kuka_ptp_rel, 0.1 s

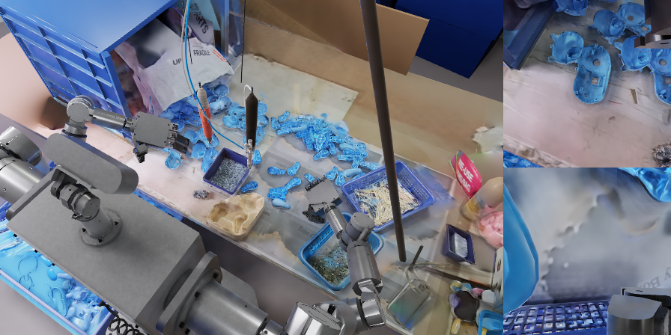R joints -64 77 -135 54 134 -16 39, 588 -260 37, 15 -27 -95, -94 -34 -5, 90, tips -59 -43 148, -87 -147 147, -62 -165 144, -6 -90 64. L joints -93 -65 -113 127 -81 -89 -121, 378 293 234, -9 36 -93, 82 -50 -28, 122, tips -61 49 146, -90 185 128, -70 213 122, -11 105 32. Camera -97 -384 1211, 49 31 -82, 52 -85 -1

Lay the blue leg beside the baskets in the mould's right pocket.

R: PTP_REL {A1 -0.09, A2 0.45, A3 0.64, A4 -0.68, A5 -0.28, A6 -0.47, A7 -0.42}
R: GRIP(92.2)
L: GRIP(123.5)
